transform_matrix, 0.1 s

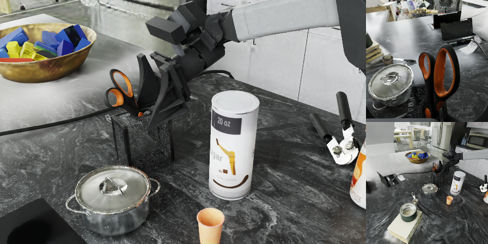R 573 -49 102, 55 74 -38, 79 -62 -7, 56. Camera 287 567 488, 28 -82 -50, -94 -33 0
matrix: 0.281 0.786 0.551 0.573 0.260 -0.615 0.744 -0.049 0.924 -0.066 -0.378 0.102; gripper: 0.056

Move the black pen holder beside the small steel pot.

matrix: 0.242 0.787 0.567 0.571 0.267 -0.616 0.741 -0.051 0.933 -0.028 -0.360 0.170; gripper: 0.043
